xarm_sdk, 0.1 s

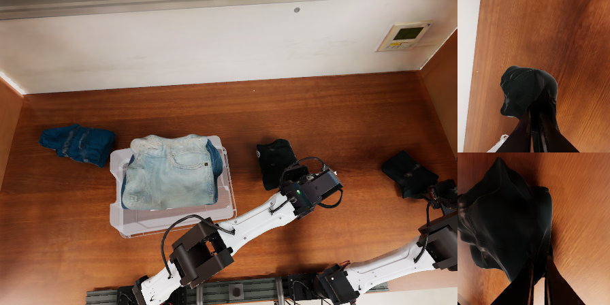R 246 -635 40, 39 12 -91, -85 -32 -41, 11. L 319 -202 130, 65 -17 -74, -76 -26 -60, 9. Camera 59 13 955, 38 -1 -92, -6 -100 -1
right.set_servo_cartesian([245.5, -634.8, 39.9, -155.8, -1.3, -70.1])
right.set_gripper_position(94)
left.set_servo_cartesian([319.1, -201.9, 129.7, -141.1, -17.3, -84.3])
left.set_gripper_position(79)

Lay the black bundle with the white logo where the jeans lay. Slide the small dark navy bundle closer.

right.set_servo_cartesian([244.9, -622.9, 21.0, -157.2, 0.9, -69.1])
right.set_gripper_position(0)
left.set_servo_cartesian([340.0, -185.7, 191.5, -134.1, -23.7, -79.4])
left.set_gripper_position(0)
